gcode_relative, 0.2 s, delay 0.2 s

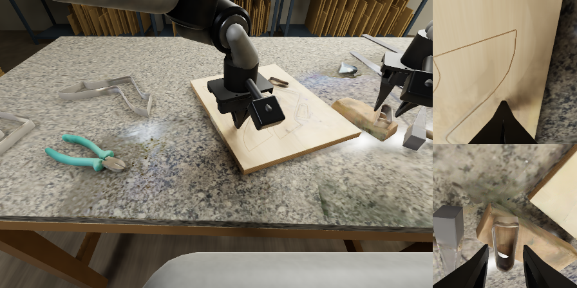R 411 -277 57, 1 1 -100, 51 86 1, 34. L 403 19 27, 2 -1 -100, -38 93 -2, 0. Base. Camera 66 59 312, 70 1 -72, 0 -100 -1

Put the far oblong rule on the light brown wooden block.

T1 G91 G1 X19.2 Y13.5 Z26.5 A0.0 B-1.3 C-0.4 S41.4
T2 G91 G1 X0.2 Y0.6 Z0.0
